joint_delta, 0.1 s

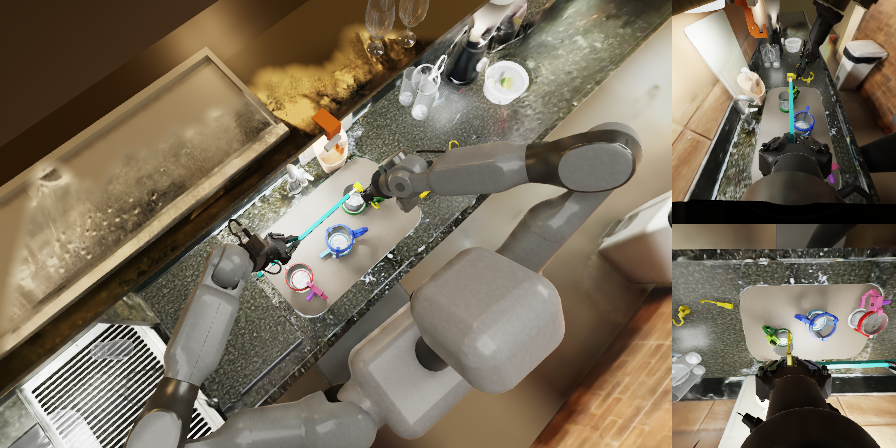R joints 103 61 -136 128 -7 23 -29, 409 -189 208, 34 4 -94, -8 100 1, 12. L joints -62 -37 97 -111 -73 27 38, 412 50 217, 6 -64 -77, -100 -9 0, 12. Camera 132 133 1272, 23 -18 -96, -62 -79 0

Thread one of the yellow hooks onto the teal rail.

R493514516504516491495488 L500500500500500500500488
